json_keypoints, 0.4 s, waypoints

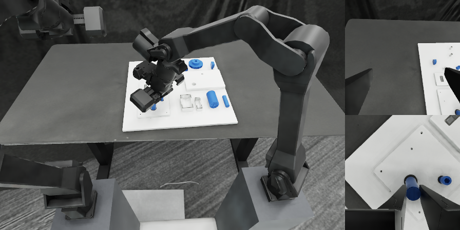R 299 59 64, 22 28 -93, 72 -69 -3, 13. L 357 245 276, 75 -1 -66, -1 -100 0, 86. Camera -171 32 533, 65 -4 -76, -8 -100 -1
{"right": {"points": [272.3, 25.6, 176.2, 287.1, 70.3, 64.6, 310.8, 47.7, 63.4]}, "left": {"points": [267.2, 246.1, 355.7, 356.8, 192.0, 276.6, 357.8, 298.0, 276.3]}}

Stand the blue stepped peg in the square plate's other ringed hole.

{"right": {"points": [282.4, 35.8, 179.4, 292.7, 71.1, 64.5, 311.8, 52.7, 63.6]}, "left": {"points": [267.1, 246.1, 355.7, 356.8, 192.0, 276.7, 357.9, 298.0, 276.5]}}
